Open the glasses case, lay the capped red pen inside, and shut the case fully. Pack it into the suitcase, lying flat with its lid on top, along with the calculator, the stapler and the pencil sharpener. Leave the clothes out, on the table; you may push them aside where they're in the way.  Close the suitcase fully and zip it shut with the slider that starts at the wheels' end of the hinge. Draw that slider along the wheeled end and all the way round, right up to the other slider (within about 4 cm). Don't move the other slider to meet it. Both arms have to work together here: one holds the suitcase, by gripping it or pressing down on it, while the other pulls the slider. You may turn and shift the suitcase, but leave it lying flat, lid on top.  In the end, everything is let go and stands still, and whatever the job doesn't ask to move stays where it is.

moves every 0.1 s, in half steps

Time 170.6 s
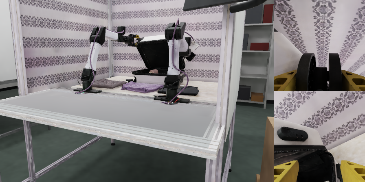C511 R601516678532511594574560468050 L510491754583512554507401511045

R499488494501500528500 L471530434
R499472496504502526500 L470534430
R499462494506504525500 L470542428
R499460492504506526500 L472546430
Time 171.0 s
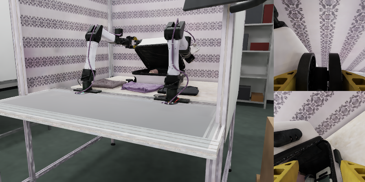C511 R599522675530526592560570460050 L505496743583511554507401509045

R499464492504506524500 L474546431493500497490
R498466490504506524500 L475552433493500497490
R496470490502508526500 L477558433493500495490
R496470490504508526500 L477560435493500495490
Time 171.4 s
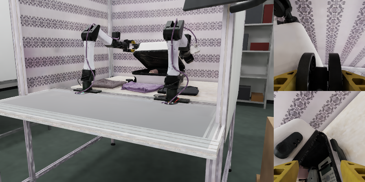C511 R597523671529537588546575453050 L501503732583511555508401508045

R496468488504508526500 L480564438491500495490
R493468485502510526500 L482568440491500495490
R494468487504510524500 L485570444491500495490
R493468483502510524500 L485576446491500495490
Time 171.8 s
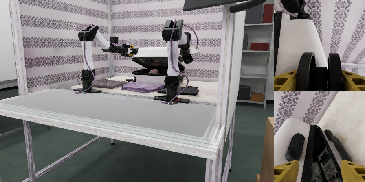C511 R595525665527548584530578446050 L497512724583510555508401507045

R490472479500512526500 L487580447491500495490
R493472483502512522500 L488574453489500496490
R490472475500514526500 L491576457487502496490
R485476468497516531500 L493578459487502496490
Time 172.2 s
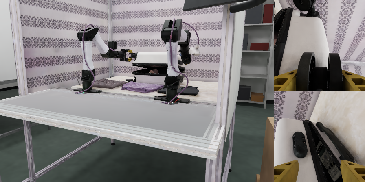C511 R592526659524558578514577438050 L495522718583509556508400505044

R481478459493520534500 L494580463487502496490
R478480453492522536500 L494574466487502496490
R475484445490524536500 L498562474489502494490
R472488442488526536500 L501554480489502494490
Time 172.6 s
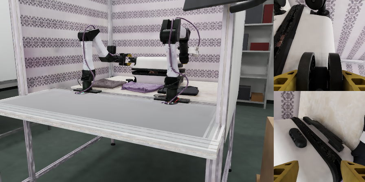C511 R587526648520570569491571431050 L494529714583510556508400506044

R455486473494518525500 L501544484489502494490
R439484508500512512500 L502538488487502496490
R440484532505506503500 L502536488485502496490
R444480544510506496500 L502536488485502496490
